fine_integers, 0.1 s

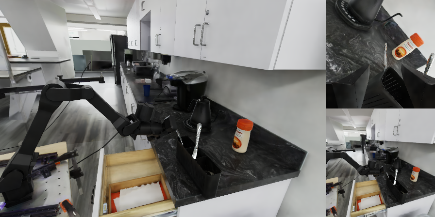R 577 -33 145, 95 1 -30, 22 -72 65, 43. Camera 171 -561 507, 51 78 -36, 84 -54 4
57715,-3308,14541,20750,8422,15246,4343

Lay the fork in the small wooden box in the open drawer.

59715,-3375,13791,20714,8453,15197,3735
